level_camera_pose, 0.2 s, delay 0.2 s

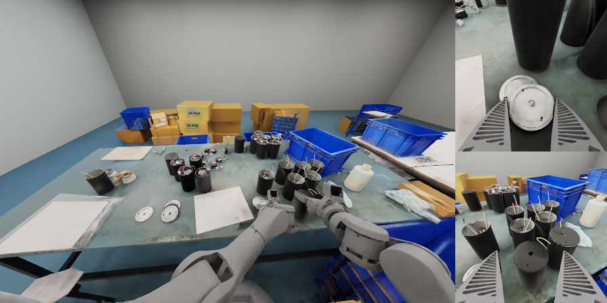R 387 516 398, 26 56 78, 95 0 -31, 118. L 223 708 475, 7 77 64, 100 -1 -9, 89. Base. Camera 733, 0 55 84, 100 1 0
R597629350526556578595500469118 L556677369507577564600499491089 B500500500

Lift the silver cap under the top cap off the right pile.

R597629350526556578595500469120 L556673368506577564600499491073
